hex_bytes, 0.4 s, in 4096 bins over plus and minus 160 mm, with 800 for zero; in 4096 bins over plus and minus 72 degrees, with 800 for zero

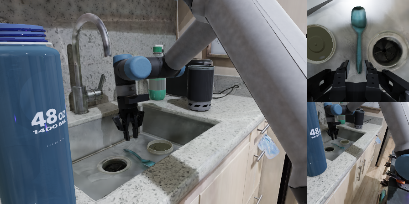R -86 331 758, 9 99 -13, -76 -1 -66, 30. Camera 410, 0 26 97, 100 0 0

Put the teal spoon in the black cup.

8077FF8788027FD7FBA61
